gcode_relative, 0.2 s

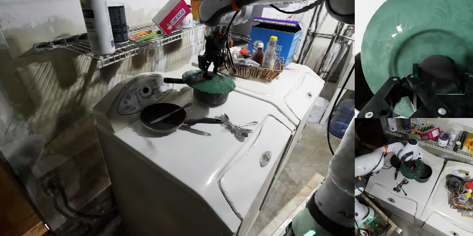R 599 -94 176, -2 3 -100, 7 100 3, 53. Camera 13 533 548, 64 -50 -58, -60 -80 2

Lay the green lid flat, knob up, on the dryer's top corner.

G91 G1 X-11.5 Y17.3 Z-0.9 A0.1 B0.0 C0.3 S12.1
